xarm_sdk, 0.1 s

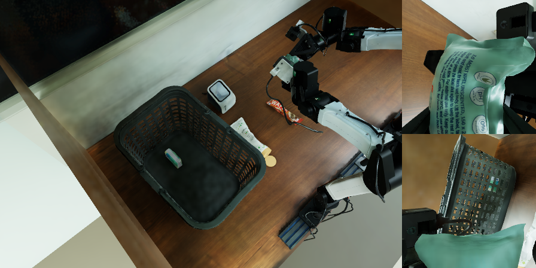R 436 55 284, 21 96 -15, 26 -21 -94, 100. L 393 55 271, 59 -73 -34, -10 -49 87, 53. Camera 121 720 1011, 35 -28 -89, -64 -77 -1
right.set_servo_cartesian([435.7, 54.5, 284.5, -99.1, -17.0, -9.9])
right.set_gripper_position(845)
left.set_servo_cartesian([393.4, 54.6, 271.0, 111.4, -21.0, 31.0])
left.set_gripper_position(447)

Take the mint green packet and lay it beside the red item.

right.set_servo_cartesian([438.3, 55.8, 285.6, -98.6, -16.8, -10.8])
right.set_gripper_position(850)
left.set_gripper_position(388)
